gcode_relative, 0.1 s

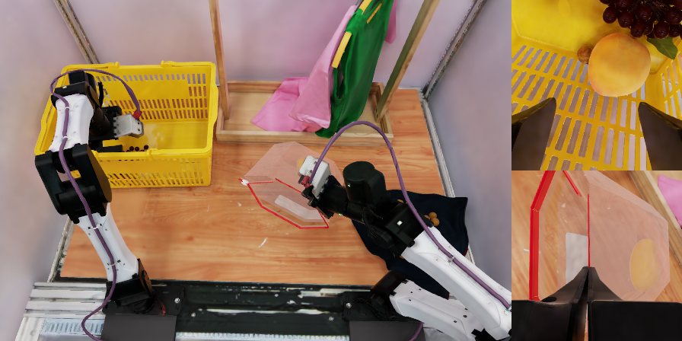R 212 -96 223, 53 71 -47, 85 -47 24, 1. L 413 486 132, 19 10 -98, -96 -19 -21, 86. Camera -167 0 971, 51 3 -86, 3 -100 -1

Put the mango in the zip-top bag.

T1 G91 G1 X0.0 Y0.0 Z0.0 A0.0 B0.0 C0.0 S0.0
T2 G91 G1 X-0.4 Y0.7 Z-3.6 A0.2 B0.1 C0.0 S86.5
